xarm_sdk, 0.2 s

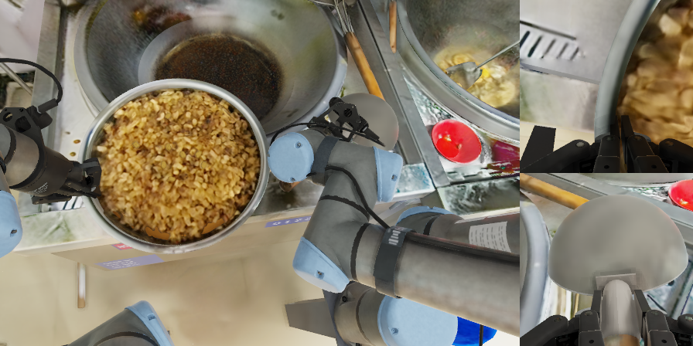R 396 -327 133, 41 -66 -63, -85 -53 0, 30. L 339 223 163, 7 -23 -97, 25 -94 24, 4. Camera 79 5 755, 38 -17 -91, -20 -97 10
right.set_servo_cartesian([396.1, -326.5, 133.3, 179.9, -51.0, -58.3])
right.set_gripper_position(291)
left.set_servo_cartesian([338.6, 222.8, 163.0, 166.2, -0.3, 14.8])
left.set_gripper_position(40)

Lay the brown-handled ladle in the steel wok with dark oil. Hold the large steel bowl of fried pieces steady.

right.set_servo_cartesian([395.9, -326.8, 136.7, 179.9, -51.1, -58.3])
right.set_gripper_position(3)
left.set_servo_cartesian([338.7, 222.8, 163.2, 166.3, -0.3, 14.8])
left.set_gripper_position(0)
